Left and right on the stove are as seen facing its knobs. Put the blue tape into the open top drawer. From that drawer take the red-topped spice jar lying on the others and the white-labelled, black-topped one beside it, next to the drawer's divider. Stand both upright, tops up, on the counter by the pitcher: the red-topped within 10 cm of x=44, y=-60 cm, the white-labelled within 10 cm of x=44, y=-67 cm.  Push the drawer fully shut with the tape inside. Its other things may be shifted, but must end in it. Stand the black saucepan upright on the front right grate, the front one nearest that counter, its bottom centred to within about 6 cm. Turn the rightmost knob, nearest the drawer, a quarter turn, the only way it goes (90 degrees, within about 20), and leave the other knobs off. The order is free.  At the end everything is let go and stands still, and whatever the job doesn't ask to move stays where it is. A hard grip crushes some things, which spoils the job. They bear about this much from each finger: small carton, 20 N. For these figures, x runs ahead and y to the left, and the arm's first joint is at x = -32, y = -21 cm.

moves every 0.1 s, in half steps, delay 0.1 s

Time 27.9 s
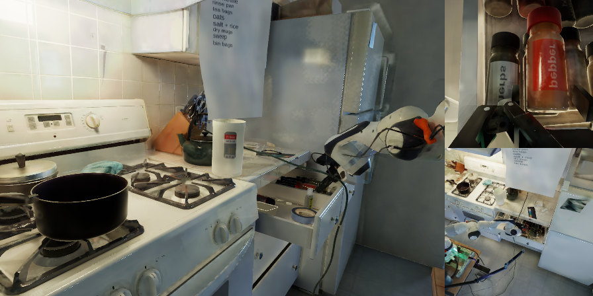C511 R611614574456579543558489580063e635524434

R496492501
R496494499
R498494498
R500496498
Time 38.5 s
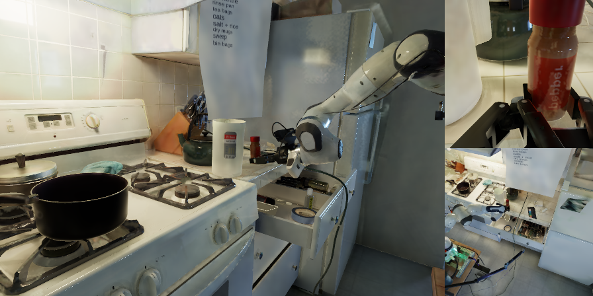C511 R531569538424529557560499580040e620479422

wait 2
R495518503500500510490
R491536506505500519490
R494546509505500517490
R501552508504500511490
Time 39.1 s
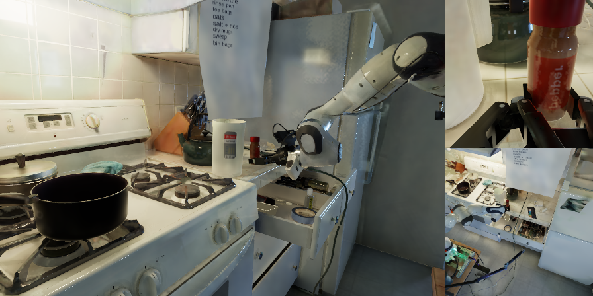C511 R530570537422525557560503580040e620480423

R502536511505500505490
R500514512
R501510508503502496523
R501510504503502496523
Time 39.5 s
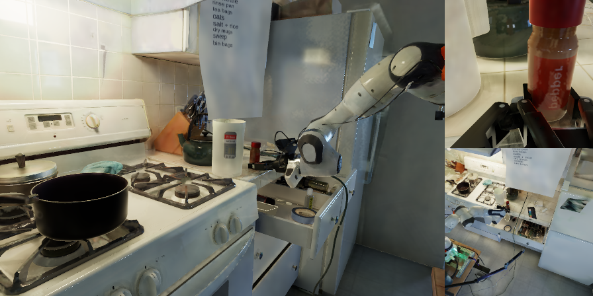C511 R530575538421521557559505580040e620485425

R501510504503502496523
R502510502503500496515
R500508502500500498505
R500504502
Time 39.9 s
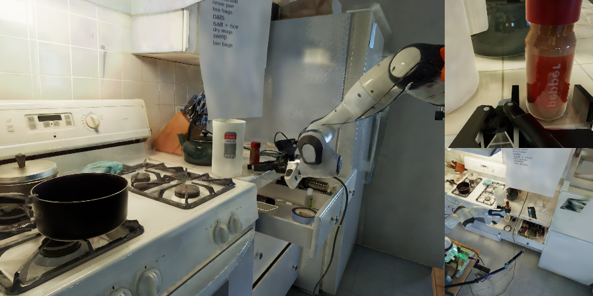C511 R530575539421520558560503580063e620485426

hold
R500504498
R500504498
R502504498
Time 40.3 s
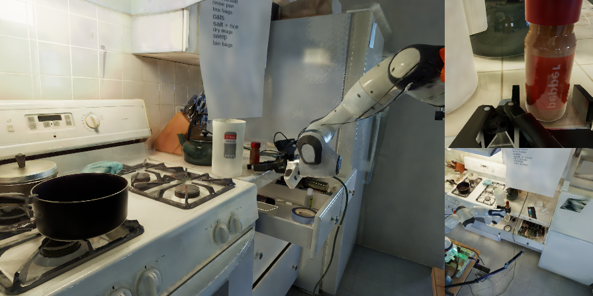C511 R530575539421520558560503580062e620486426

R502504498
R502504498
R502504498
R502504498
R502504498
R502504498
R502504498
R502504498
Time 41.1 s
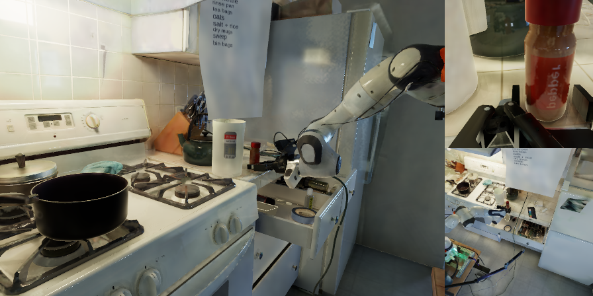C511 R530575539421521558560503580062e621486426

R500504498
R500504498
R500504498
R500504498
R500504498
R526496480
R550490462
R585480445497500495500
R615470426496500491500
